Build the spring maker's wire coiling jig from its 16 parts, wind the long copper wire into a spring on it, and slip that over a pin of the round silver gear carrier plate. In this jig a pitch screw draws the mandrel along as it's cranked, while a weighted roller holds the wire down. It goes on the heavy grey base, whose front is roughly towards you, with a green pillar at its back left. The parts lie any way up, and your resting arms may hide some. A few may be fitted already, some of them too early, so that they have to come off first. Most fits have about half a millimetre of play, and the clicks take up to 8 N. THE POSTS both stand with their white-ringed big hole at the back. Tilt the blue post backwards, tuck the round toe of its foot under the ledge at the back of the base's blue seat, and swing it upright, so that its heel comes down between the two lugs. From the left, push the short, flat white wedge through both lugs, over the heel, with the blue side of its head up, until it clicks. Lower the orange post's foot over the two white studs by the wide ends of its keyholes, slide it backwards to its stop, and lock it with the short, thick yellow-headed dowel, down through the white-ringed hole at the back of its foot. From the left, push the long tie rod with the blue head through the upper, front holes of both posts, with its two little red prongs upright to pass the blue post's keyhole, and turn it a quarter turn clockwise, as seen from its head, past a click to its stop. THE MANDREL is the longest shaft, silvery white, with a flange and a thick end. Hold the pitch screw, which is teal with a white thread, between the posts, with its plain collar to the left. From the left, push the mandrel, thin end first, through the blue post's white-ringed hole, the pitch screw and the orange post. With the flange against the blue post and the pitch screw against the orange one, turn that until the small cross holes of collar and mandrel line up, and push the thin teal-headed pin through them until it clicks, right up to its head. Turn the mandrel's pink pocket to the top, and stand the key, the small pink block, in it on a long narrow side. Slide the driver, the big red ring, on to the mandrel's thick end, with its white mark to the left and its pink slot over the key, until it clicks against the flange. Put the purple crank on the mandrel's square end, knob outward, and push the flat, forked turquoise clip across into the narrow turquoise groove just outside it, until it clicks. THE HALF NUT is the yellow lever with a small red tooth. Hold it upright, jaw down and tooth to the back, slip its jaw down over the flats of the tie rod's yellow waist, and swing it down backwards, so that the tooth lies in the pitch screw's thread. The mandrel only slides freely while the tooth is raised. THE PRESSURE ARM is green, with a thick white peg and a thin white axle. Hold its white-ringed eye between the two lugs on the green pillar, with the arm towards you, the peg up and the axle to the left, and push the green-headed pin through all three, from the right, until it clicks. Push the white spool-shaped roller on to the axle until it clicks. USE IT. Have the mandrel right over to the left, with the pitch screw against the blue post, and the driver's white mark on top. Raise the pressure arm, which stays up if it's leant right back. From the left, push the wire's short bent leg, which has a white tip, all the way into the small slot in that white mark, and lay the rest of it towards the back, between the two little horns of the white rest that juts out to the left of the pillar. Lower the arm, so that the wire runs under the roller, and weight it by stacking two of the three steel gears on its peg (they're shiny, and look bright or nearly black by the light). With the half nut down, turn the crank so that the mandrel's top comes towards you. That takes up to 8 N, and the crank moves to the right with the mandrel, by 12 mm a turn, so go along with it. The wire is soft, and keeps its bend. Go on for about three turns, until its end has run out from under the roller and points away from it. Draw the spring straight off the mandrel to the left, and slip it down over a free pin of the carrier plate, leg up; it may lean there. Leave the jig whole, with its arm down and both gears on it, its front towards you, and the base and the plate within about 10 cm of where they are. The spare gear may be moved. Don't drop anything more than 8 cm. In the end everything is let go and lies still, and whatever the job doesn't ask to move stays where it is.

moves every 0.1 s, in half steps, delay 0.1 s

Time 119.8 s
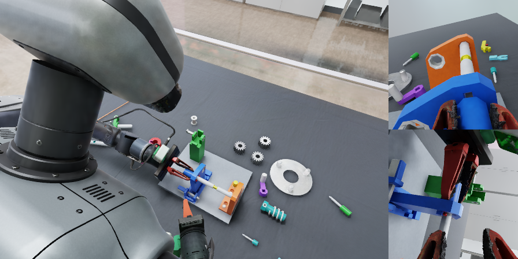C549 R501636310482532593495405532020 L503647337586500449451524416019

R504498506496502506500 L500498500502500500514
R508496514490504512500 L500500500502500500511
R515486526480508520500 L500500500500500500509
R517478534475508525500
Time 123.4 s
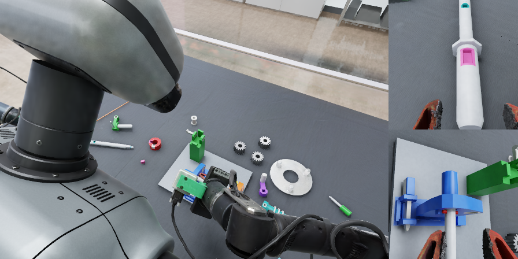C549 R508630323470565570544444570020 L377663388584553490486503401035

L518512498496498500500
L534522499494498500500
L546528495
L554532491496500500500
L546524493
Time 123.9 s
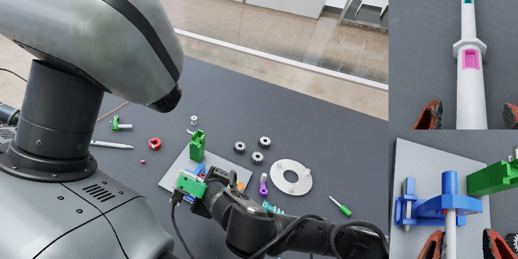C549 R508630323470565570544444570020 L381666388584554490488500401035

L534516497
L518508500
L510502500
L506500500500502498465
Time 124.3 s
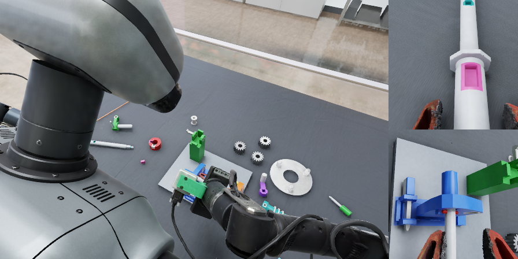C549 R508630323470565570544444570020 L386670387583554490488499401035

L506498500500502498465
L504500500500500500478
L504500500498500500481
L502500500498500500481
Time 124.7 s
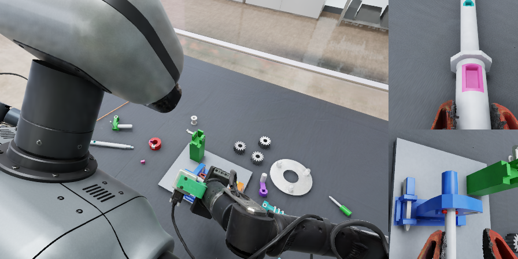C549 R508630323470565570544444570020 L387670387583554489488499401020

L502500500500500500481
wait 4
L498482500
L496466502
L502446502502504500490
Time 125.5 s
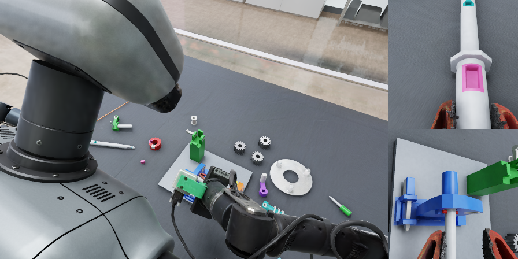C549 R508630323470565570544444570020 L388669386583554488487498401020

L504432504502506498490
L532432503502510498490
L556438503502514498490
L596448500504518496490
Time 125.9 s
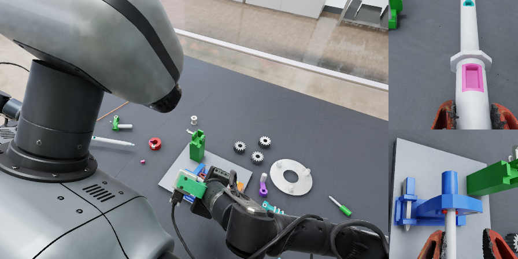C549 R508630323470565570544444570020 L392660386582555483482497402020

L620456499504520494490
L634464491502522492490
L642474490502524492490
L642482484502524492490
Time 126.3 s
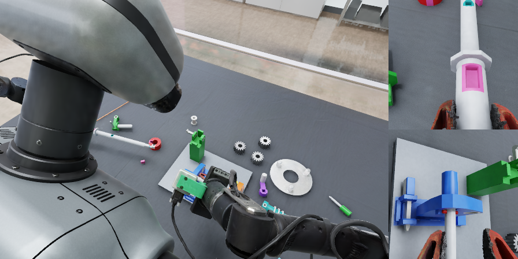C549 R508630323470565570544444570020 L413653385580554474470498405020

L642486482502522492490
L633490477500520494490
L627492475500520494490
L603492475500516494490
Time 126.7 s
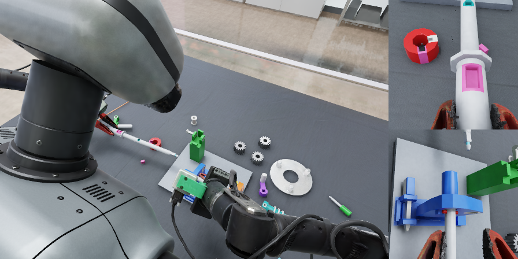C549 R508630323470565570544444570020 L438652381577552463457499410020

L587492474500512496490
L557494477500508498490
L538496485502506496490
L518496492
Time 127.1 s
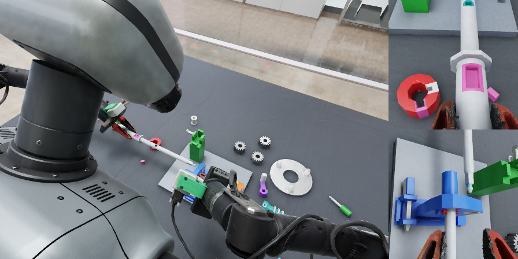C549 R508630323470565570544444570020 L452652377575551458451500413020

L508498498
hold
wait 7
L504496500496500500490
L506496498492500500490
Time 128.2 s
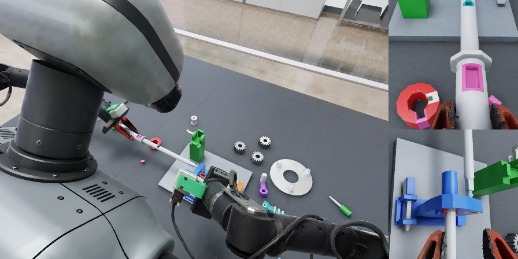C549 R508630323470565570544444570020 L454651376575550457450501413020

L510498496
L512502492500502502490
L514502492
L516500490
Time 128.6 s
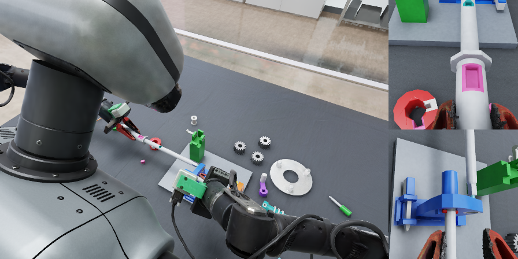C549 R508630323470565570544444570020 L456651375575550456450498413020

L514500492
L514500492
L508500494
L504500496
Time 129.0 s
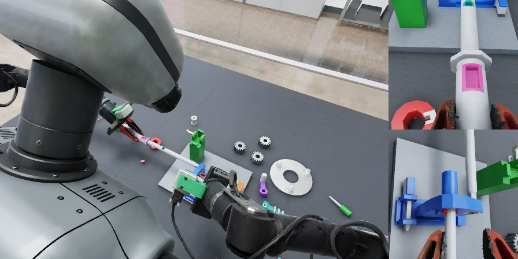C549 R508630323470565570544444570020 L458651374575550456450498414020

hold
hold
L506502490
L512504482496500500490
L521502478
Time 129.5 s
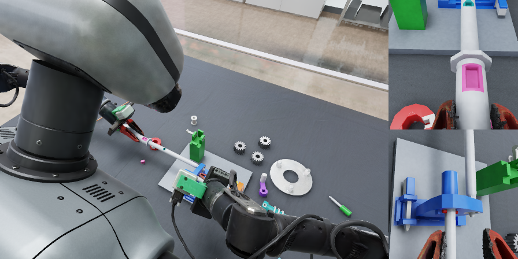C549 R508630323470565570544444570020 L460651373575550456450499414020

L525502477
L524502481
L520502482
L514502486
